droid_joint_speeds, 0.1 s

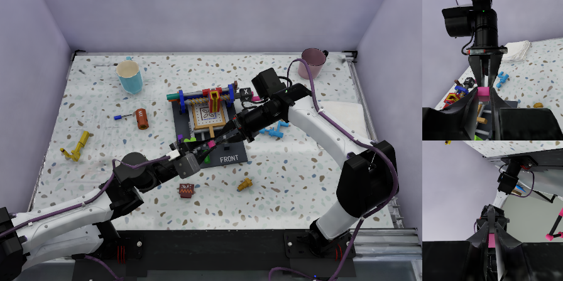R joints 27 93 77 -53 -52 85, 227 -8 225, -17 80 -57, -78 -47 -42, 10. L joints -55 54 24 37 8 24, 198 9 261, 45 -88 13, -78 -46 -42, 15. Camera -168 10 949, 48 0 -88, -1 -100 0

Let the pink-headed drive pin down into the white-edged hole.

[0.00, 0.00, 0.00, -0.01, 0.00, 0.01, 0.52, 0.00, -0.01, 0.01, -0.07, 0.00, 0.02, 1.00]
